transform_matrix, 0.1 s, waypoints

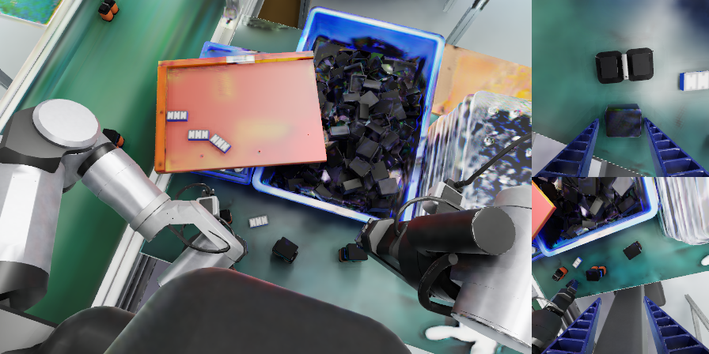R 257 -157 261, 16 14 -98, -29 -94 -18, 57. L 215 120 15, 23 11 -97, 42 -91 0, 58. Camera 143 -10 835, 30 10 -95, 30 -95 0
right matrix: 0.945 -0.286 0.161 0.257 -0.308 -0.942 0.136 -0.157 0.113 -0.178 -0.978 0.261; gripper: 0.057
left matrix: 0.875 0.424 0.232 0.215 0.409 -0.906 0.112 0.120 0.258 -0.003 -0.966 0.015; gripper: 0.058

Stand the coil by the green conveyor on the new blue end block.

right matrix: 0.945 -0.284 0.160 0.257 -0.306 -0.942 0.137 -0.157 0.112 -0.179 -0.978 0.261; gripper: 0.058
left matrix: 0.872 0.428 0.238 0.217 0.414 -0.904 0.105 0.120 0.261 0.007 -0.965 0.024
